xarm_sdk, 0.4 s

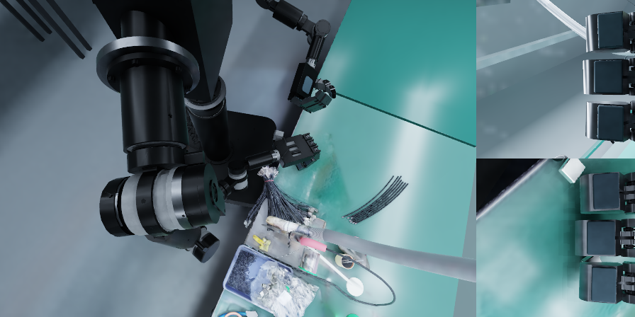R 357 -85 4, -4 -10 -99, -99 14 2, 20, tips -111 -69 128, -95 -93 122, -70 -111 124, -48 -130 117. L 460 108 166, 78 -36 52, -49 -86 15, 24, tips -112 70 128, -97 97 125, -74 117 125, -50 134 117. Base. Camera 196 -453 920, -6 31 -95, 98 19 0
right.set_servo_cartesian([356.8, -84.7, 3.8, 178.8, -6.1, -97.8])
right.set_gripper_position(152)
right.move_thumb(-111.1, -68.9, 127.9)
right.move_index(-94.6, -93.4, 122.3)
right.move_middle(-70.4, -111.1, 123.6)
right.move_ring(-48.3, -130.0, 117.2)
left.set_servo_cartesian([460.3, 107.7, 165.6, 16.2, -57.2, 136.3])
left.set_gripper_position(178)
left.move_thumb(-112.0, 69.5, 127.8)
left.move_index(-96.7, 97.5, 124.7)
left.move_middle(-73.6, 116.6, 125.3)
left.move_ring(-50.2, 133.8, 117.1)
base.move(0.0, 0.0, 0.0)

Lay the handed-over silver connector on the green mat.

right.set_servo_cartesian([353.0, -84.7, 3.6, 178.7, -6.0, -97.9])
right.set_gripper_position(147)
right.move_thumb(-111.0, -68.3, 128.4)
right.move_index(-94.3, -93.1, 122.0)
right.move_middle(-70.0, -110.6, 123.3)
right.move_ring(-48.1, -129.6, 117.1)
left.set_servo_cartesian([460.5, 107.4, 165.7, 16.1, -57.2, 136.3])
left.set_gripper_position(171)
left.move_thumb(-112.4, 69.9, 127.4)
left.move_index(-96.8, 97.5, 124.6)
left.move_middle(-73.6, 116.6, 125.2)
